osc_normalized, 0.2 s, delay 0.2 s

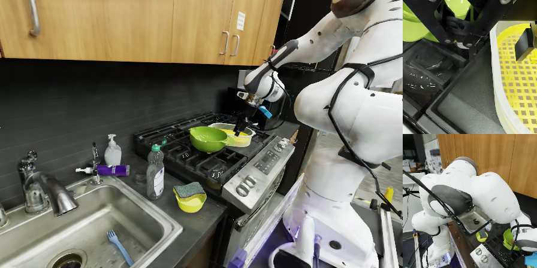R 446 -340 313, 22 19 -96, 62 -78 -1, 52. Camera 12 539 687, 55 -74 -39, -77 -63 11

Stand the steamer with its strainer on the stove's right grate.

[0.001, 0.005, -0.028, 0.005, 0.000, -0.007, -0.18]
